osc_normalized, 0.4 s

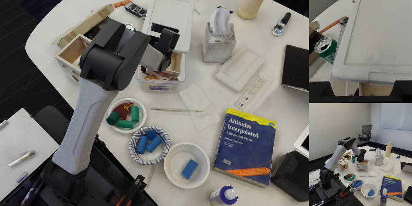R 516 179 99, 52 63 -58, 59 -75 -29, 32. Camera 77 -204 836, 35 29 -89, 65 -76 1

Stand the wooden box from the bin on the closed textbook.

[0.000, 0.004, 0.007, 0.012, -0.003, -0.001, 1.00]
